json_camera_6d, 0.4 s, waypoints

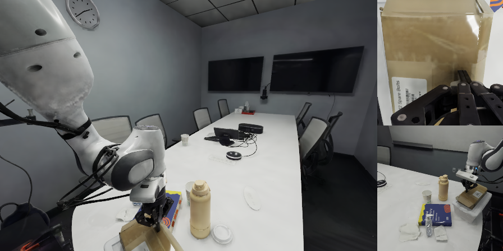R -105 337 502, 2 96 26, 78 -18 60, 0. Camera 653, -1 -96 -27
{"arm": {"position": [-0.105, 0.337, 0.502], "rotation": [-0.628, -0.193, 0.754, 0.778, -0.179, 0.602], "gripper": 0.000}}

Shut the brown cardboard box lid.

{"arm": {"position": [-0.104, 0.339, 0.507], "rotation": [-0.612, -0.205, 0.763, 0.790, -0.173, 0.588], "gripper": 0.000}}
